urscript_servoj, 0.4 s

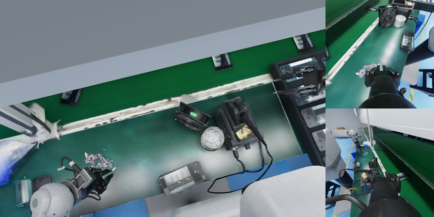R joints -29 -24 -7 104 74 -3 -71, 361 -298 242, 24 77 -59, 95 -30 0, 40. L joints 129 -27 -94 -132 -25 37 67, 257 295 35, 22 -43 -88, -89 -45 0, 12. Camera 135 136 1042, 29 -8 -95, -26 -97 0
servoj([-0.5100, -0.4134, -0.1215, 1.8178, 1.2927, -0.0480, -1.2376]) # right
rq_move(139) # right
servoj([2.2539, -0.4761, -1.6446, -2.2954, -0.4350, 0.6431, 1.1716]) # left
rq_move(221) # left

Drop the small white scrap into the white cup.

rq_move(138) # right
servoj([2.3398, -0.4879, -1.7020, -2.2717, -0.4756, 0.6375, 1.1228]) # left
rq_move(220) # left
